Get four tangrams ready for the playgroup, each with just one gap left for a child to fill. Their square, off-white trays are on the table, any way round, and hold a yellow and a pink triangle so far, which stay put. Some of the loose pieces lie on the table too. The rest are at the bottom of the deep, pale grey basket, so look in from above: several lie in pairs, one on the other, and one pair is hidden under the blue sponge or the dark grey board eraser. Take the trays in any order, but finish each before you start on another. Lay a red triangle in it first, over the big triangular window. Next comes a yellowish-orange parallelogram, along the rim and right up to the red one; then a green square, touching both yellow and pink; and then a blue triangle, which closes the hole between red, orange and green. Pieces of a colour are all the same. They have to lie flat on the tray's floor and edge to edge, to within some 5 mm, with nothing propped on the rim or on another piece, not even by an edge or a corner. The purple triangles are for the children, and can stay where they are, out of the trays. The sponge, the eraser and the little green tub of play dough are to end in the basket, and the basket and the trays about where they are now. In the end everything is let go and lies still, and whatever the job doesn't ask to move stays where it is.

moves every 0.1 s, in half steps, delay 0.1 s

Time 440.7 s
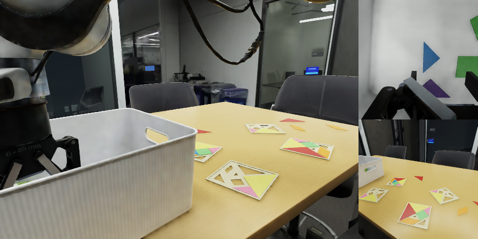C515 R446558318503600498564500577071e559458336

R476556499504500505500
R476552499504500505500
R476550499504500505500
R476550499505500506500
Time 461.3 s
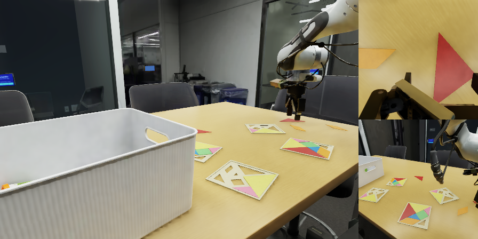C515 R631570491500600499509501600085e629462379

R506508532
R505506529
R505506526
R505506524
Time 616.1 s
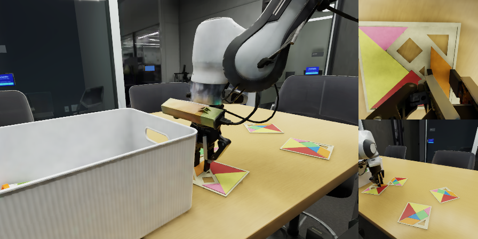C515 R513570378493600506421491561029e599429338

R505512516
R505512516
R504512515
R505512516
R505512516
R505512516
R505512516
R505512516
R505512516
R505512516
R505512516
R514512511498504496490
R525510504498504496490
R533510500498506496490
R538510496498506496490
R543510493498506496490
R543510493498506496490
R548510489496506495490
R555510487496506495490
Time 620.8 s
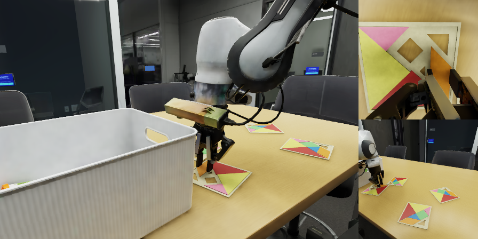C515 R515570377492600506423490563029e600429336

R503496512
R503496512
R503496512
R504496511
R504496511
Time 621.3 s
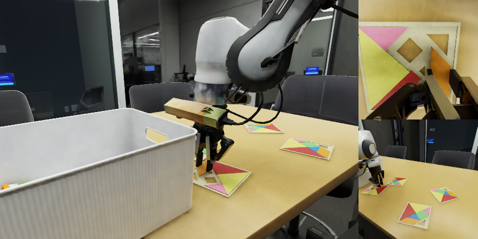C515 R515570378492600506423491563029e599429336

R506496509
R504496508
R505496504
R503496500
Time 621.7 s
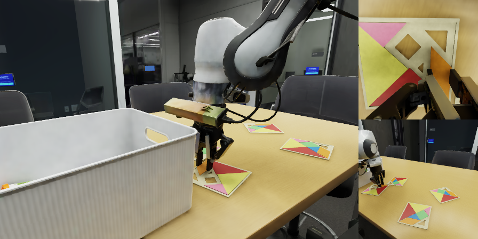C515 R515570379493600505422492563029e599429337

R501496498
R501496496
R500496497
R500496497
R500496497
R500496497
R500496497
hold
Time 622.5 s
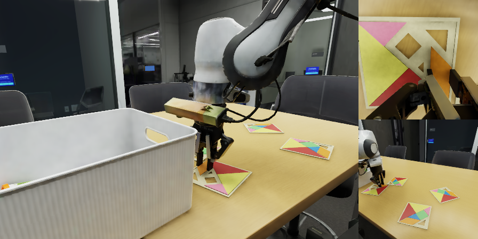C515 R516570379494600504422493563029e599429338

hold
R502496501
R503496502
R502496504
R502494507
R502494507
R502496507
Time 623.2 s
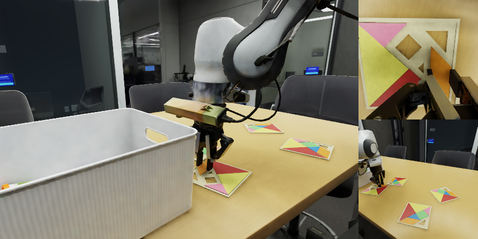C515 R515570379494600504423493563029e599429337

R502496504
R500498503
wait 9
R502502501
hold
hold
hold
hold
hold
hold
hold
R500500497
R498498496
R498498496
R498500496
R498500496
R498502496
R498502496
R500502497
hold
hold
hold
hold
hold
hold
hold
hold
R499500502500502500514
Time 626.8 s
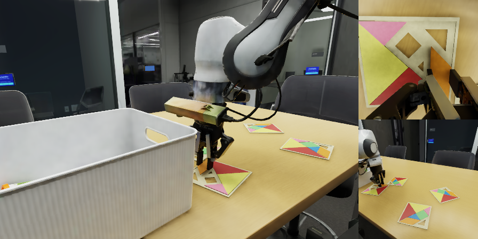C515 R516569379494600505422492563029e600429337

R499500502500502500514
R499500502500502500514
R498500499500502500508
R498500499500502500478
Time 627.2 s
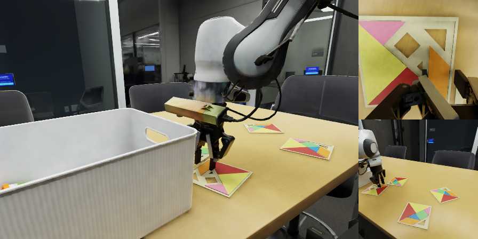C515 R516569379494600505422492563043e600429337

R498500499500502500478
R497500500500502500480
R499500502500502500490
R499486502500500500510
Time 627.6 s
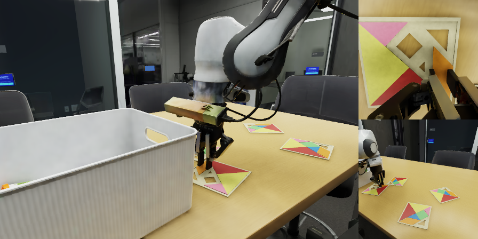C515 R516569379494600505423492563021e600429337

R499472502500500500512
R500442500495500494540
R501414498488500486540
R498422499490498487540
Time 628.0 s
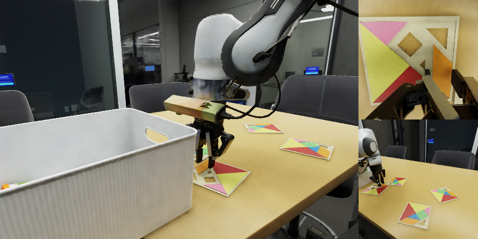C515 R516568379495600504424493564035e600428336

R496444499492496494531
R498472499494494498523
R501492496493494500514
R501496496493494500506
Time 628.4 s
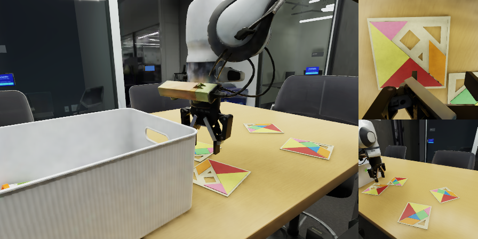C515 R516559380501600503424499565072e601426331

R500496497494496501500
R498496499494496501500
R496496499
R496498499
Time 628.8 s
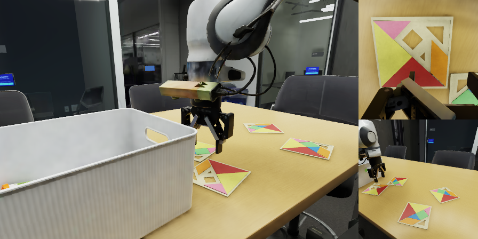C515 R516559379501600501423500564075e601426331

R496500499
hold
hold
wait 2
R498494499499486502460
